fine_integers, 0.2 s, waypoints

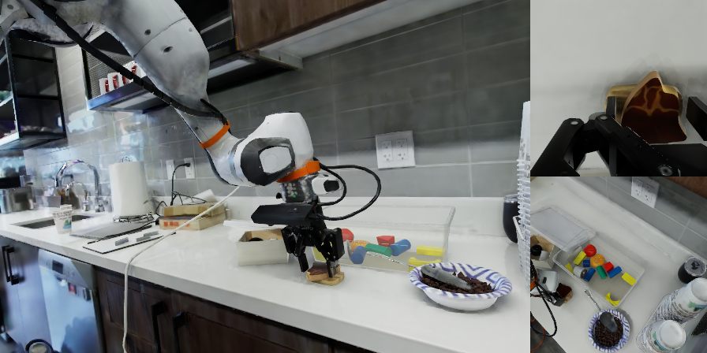R 581 -201 22, 15 -6 -99, 12 99 -4, 69. Camera 0 -520 279, 80 60 -6, 59 -80 -10
58146,-20087,2208,1719,29835,-711,6941

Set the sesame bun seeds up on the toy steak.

58027,-19927,2608,1780,29827,-690,7018
